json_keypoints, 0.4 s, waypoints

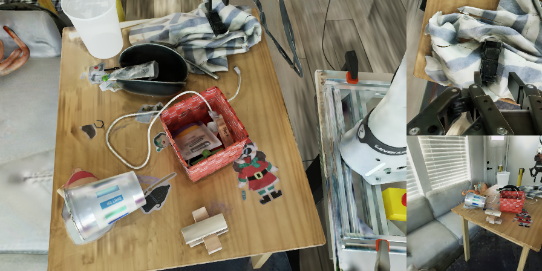R 420 -203 103, 0 0 -100, 87 49 0, 38. Camera 414 391 625, 3 -45 -89, -100 -6 0
{"arm": {"points": [419.8, -202.7, 223.1, 394.8, -217.4, 103.1, 445.5, -188.8, 103.1]}}

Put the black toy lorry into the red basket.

{"arm": {"points": [414.2, -194.1, 187.9, 387.7, -206.1, 68.0, 440.2, -182.2, 67.8]}}
